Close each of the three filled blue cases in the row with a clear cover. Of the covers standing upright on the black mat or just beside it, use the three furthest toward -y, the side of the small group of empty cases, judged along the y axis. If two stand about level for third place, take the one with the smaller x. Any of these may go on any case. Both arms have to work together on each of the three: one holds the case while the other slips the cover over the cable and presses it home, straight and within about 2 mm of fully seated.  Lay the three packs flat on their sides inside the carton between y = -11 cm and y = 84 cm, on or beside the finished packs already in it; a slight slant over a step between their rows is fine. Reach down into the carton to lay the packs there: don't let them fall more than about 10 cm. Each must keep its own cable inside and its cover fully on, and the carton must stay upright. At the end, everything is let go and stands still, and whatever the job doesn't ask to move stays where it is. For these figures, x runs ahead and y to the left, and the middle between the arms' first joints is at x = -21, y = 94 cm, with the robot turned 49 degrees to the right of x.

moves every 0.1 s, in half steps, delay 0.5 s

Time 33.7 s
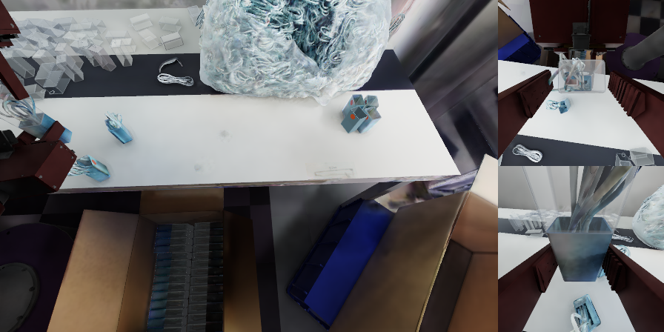C565 R396585313483530594598498518041e455497195 L396562312509586450402500482064e308532367

R561460464499490499490 L488554615500452500500
R583502429484490493490 L488554615500452500500
R579538418476494491490 L488552612501452501500
R575562414473498488490 L487552614501452501500
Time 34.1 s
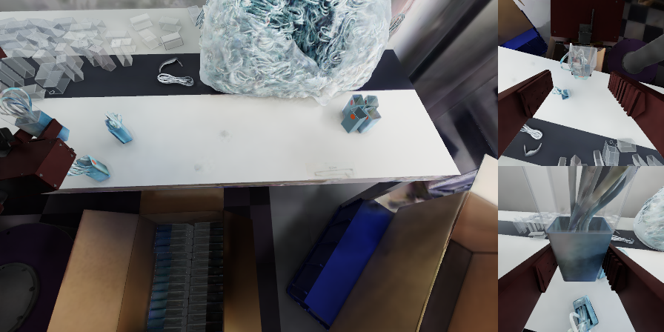C565 R398581313480528594598500521041e456496189 L395552322516586452405500467064e304528372

R568570413470496488490e492504421 L487552614501452499500
R568572413470498488490 L487554614500452500500e441542516
R566568414470500491490 L487554614500452500500e449540510
R566570414471498490490e490492461 L488554612500452500500
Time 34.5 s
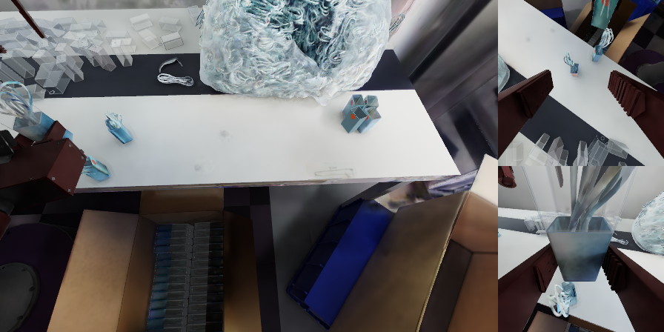C565 R411576303473534590596500529041e458496166 L393562347532586462424500435064e288537383

R566570414471498490490e492494471 L487554614500452500500
R565570413469498490490 L487552611500452500500
R566570414470496488490 L487554611500454500500
R564570414470496488490 L488556607501456501500
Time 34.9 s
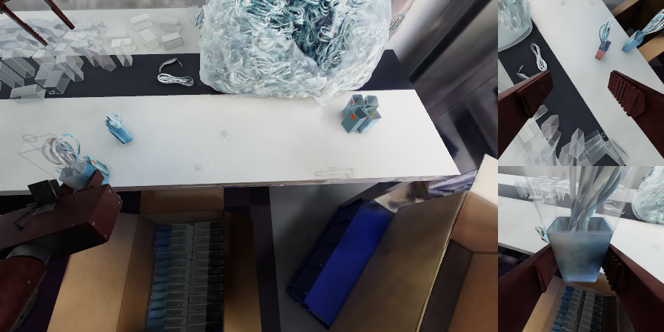C565 R424591284474555579595499532041e456495152 L391574372544587477453500412064e275544387

R564572414470496488490 L489554588501466501500
R562572416470494488490 L491552571500474500500
R554582416473486485490 L493540548500482500500
R545590419473478483490e512500558 L495528531500490500500
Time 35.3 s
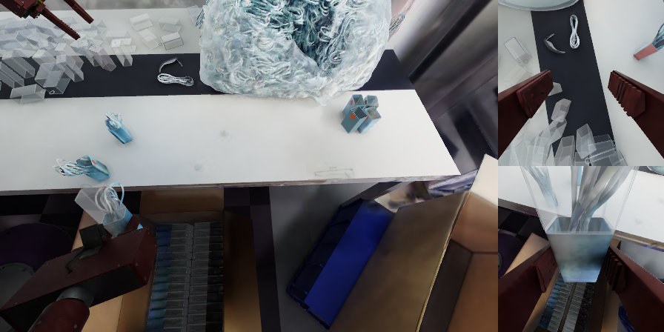C565 R437605268477572566594499534041e454492146 L389583393549587492484500401064e267549389

R531600425475466480490e515506577 L498514514
R519606436478456477490 L500504503
R507608443479450478490
R497606453484442479490
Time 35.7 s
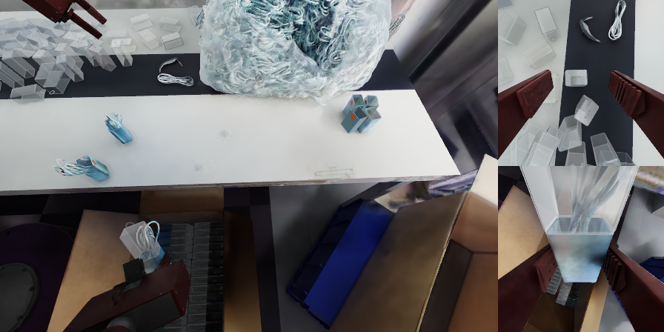C565 R453623247484588545592497539041e455490150 L387596414549587507512501401064e264553389

R489604459487442479490
R485602464487442479490e493546630
R485604464487440479490e496572584
R486606462487438479490
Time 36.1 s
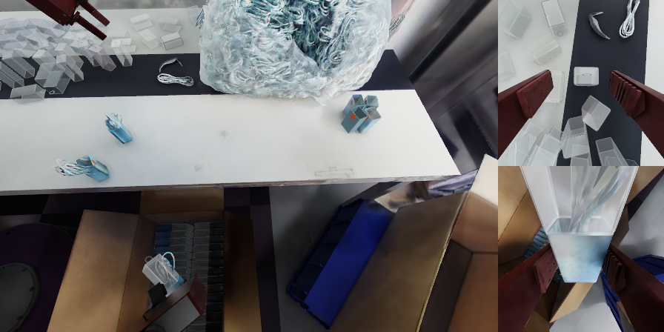C565 R459645232490596524576492564041e458494166 L386598417549587508516501401064e264554388

R489614457487444479490
R490620455489452479490
R494622451492466482490e487634461
R497620448492476485490
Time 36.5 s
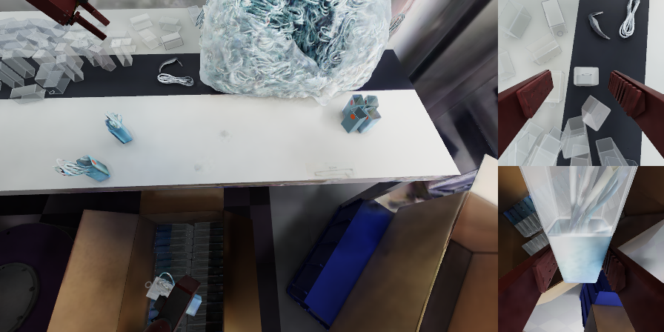C565 R457667224498599511541490591041e458505186 L386598417549587508516501401064e264554388

R502620445495490485490
R504620446498502487490e457626449
R503608450498504490490e452612452
R504596455500506492490
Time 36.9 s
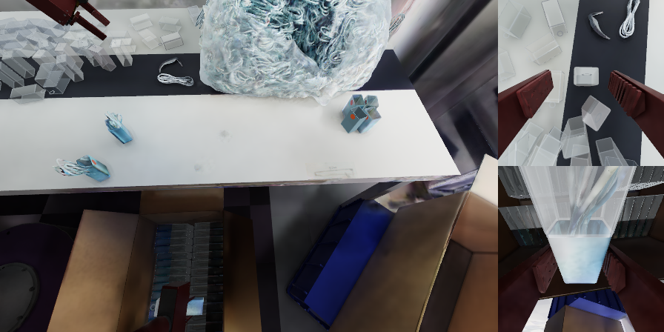C565 R456689216510599505504495600041e459526187 L386598417549587508516501401064e264554388

R501576473
R498560490
R497548497
R499538499e470538500
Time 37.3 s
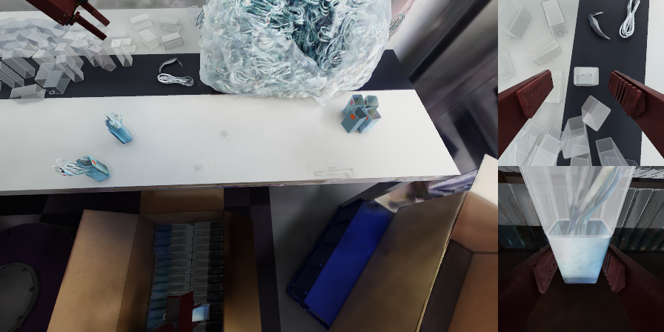C565 R457717205522597503495498600041e451556178 L386598417549587508516501401064e264554388

R500520500e481522494
R499506499
R500500500
hold
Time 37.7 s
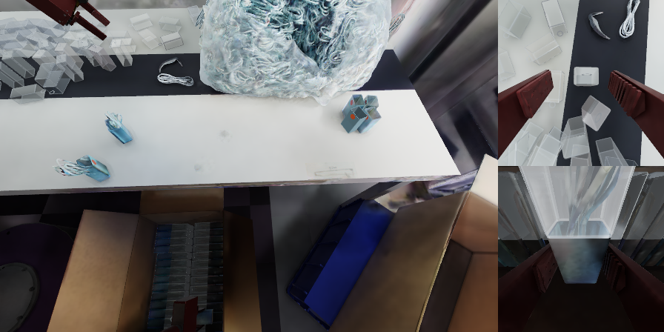C565 R458732199525597502497499600041e443570175 L386598417549587508516501401064e264554388

hold
R501500499500500497514
R501500499499500499514
R501500501500500500509
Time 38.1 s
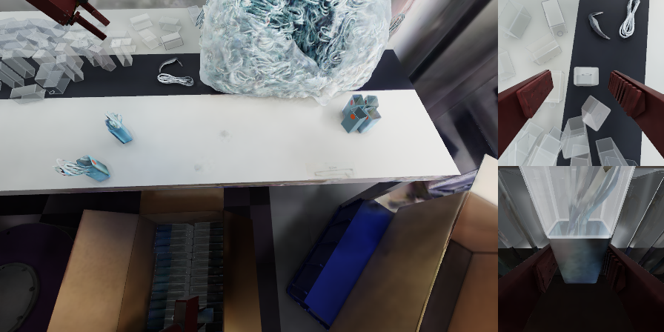C565 R457737199525597502497499600041e439575175 L386598417549587508516501401064e264554388

hold
hold
hold
R499482499
R496466499
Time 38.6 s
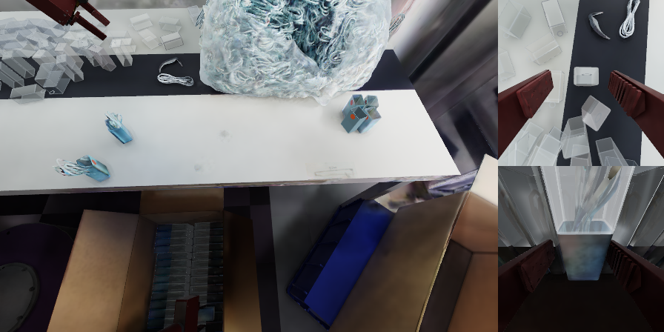C565 R458736200526597502497499600056e439575175 L386598417549587508516501401064e264554388

R494440503501504501500
R492420506502508504500
R492408523505526513500
R491402538508544521500
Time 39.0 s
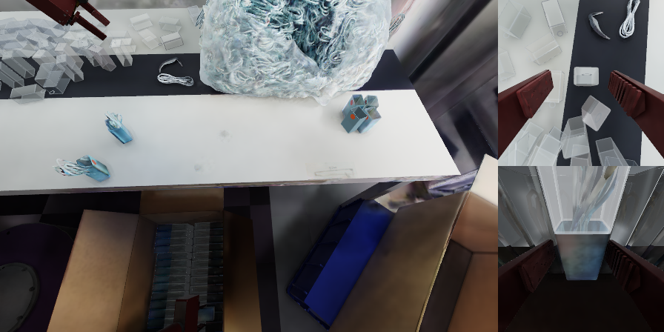C565 R457736200526597502497499600056e440574175 L386598417549587508516501401064e264554388

R495404550509552525500e538416486
R493410551511554527500e529424483
R486408561512554528500
R481406570514550532500
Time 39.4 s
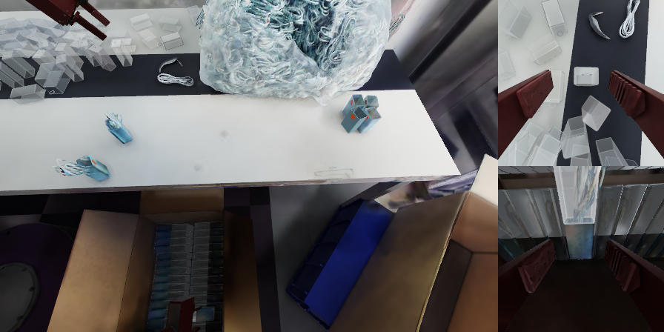C565 R455722201522597502503498600056e448562171 L386598417549587508516501401064e264554388

R476406581517540532500
R472408589519532532500
R463414592521520530500
R459420593522512529500
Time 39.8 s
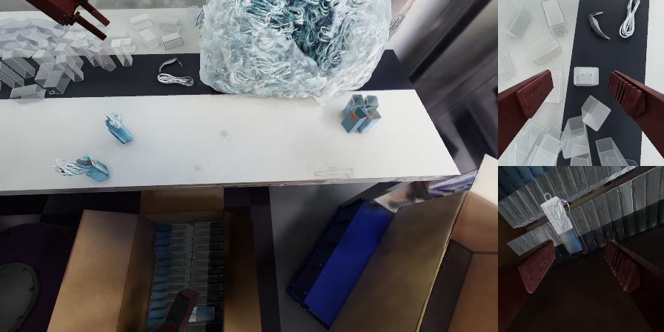C565 R452702211504600503542496591056e456545169 L386598417549587508516501401064e264554388

R455424595524508528500
R455426595524506528500
R456424593525504526500
R461418592525504526500
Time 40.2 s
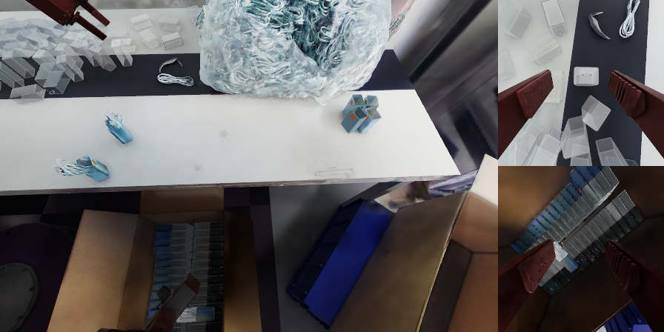C565 R446682228481597518565498576056e458533165 L386598417549587508516501401064e264554388

R466410583525506526500
R471402577525508526500
R481394567523510522500e501488484
R489388561523512522500e501480482
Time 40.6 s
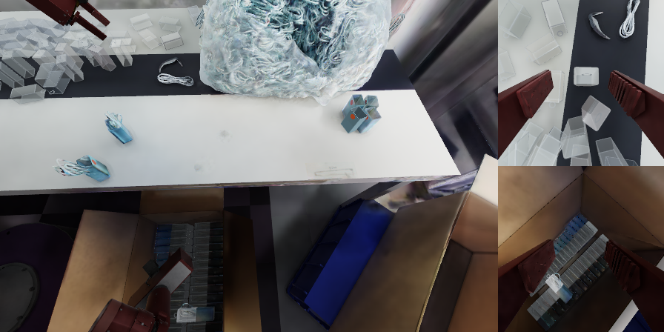C565 R437667247465587534568499573055e458533160 L386598417549587508516501401064e264554388

R496384554523512519500
R499380548522512518500
R476392555523512519500
R455406560525510520500
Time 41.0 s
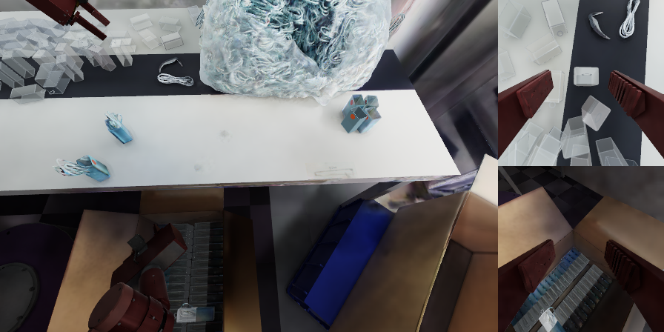C565 R429645268450568553572499569055e457536156 L386598417549587508516501401064e264554388

R437450550519504518500
R425490542515502514500
R440504529509500508500
R458508516504500504500
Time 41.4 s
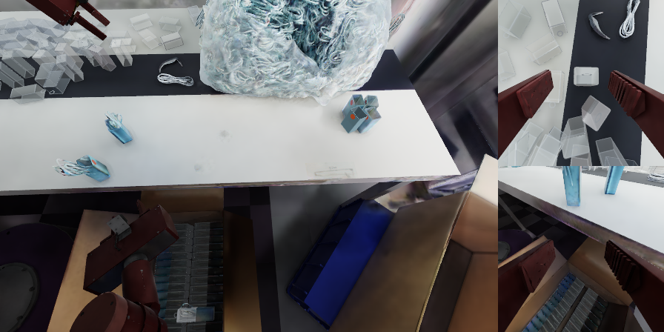C565 R427619280447550569579499562055e456533151 L386598417549587508516501401064e264554388

R480504509
R496502502
hold
hold
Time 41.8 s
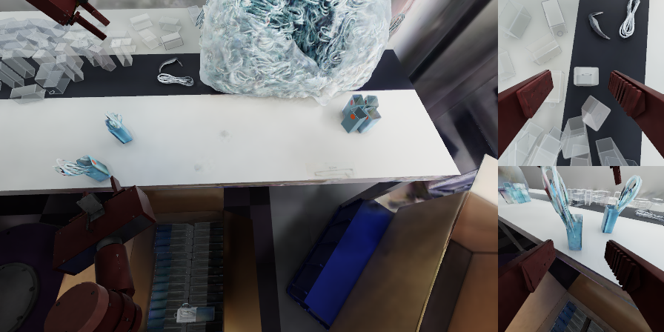C565 R413610290444534576580500559055e455539152 L386598417549587508516501401064e264554388

R490506510 L510510498
R482512519500498500500 L518522495
R475516529 L522534494499500499495
R470518535501498501500 L521542495499500499495
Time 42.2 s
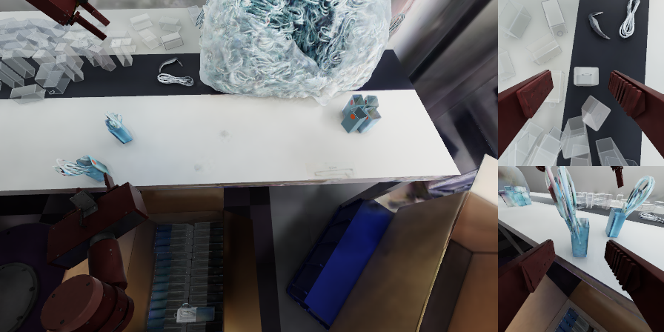C565 R410610292444532577581500559055e455542153 L386598417549587508516501401064e264554388

R470516535 L511542497
R473514532 L504538498
R477510528 L500534500
R480510525 L500532500
R489506515 L500518500
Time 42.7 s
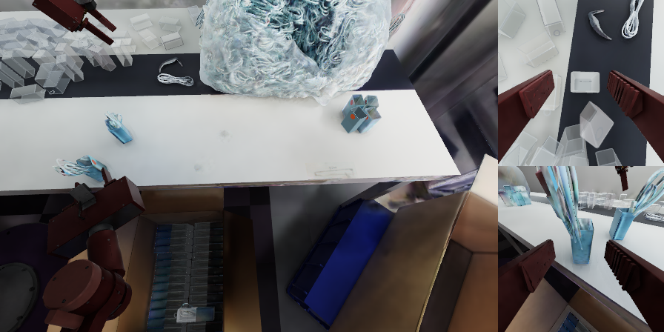C565 R406612296443531576580499560055e455544157 L389602417550586508516500401061e266555387

R497500503 L500504500
hold
hold
hold
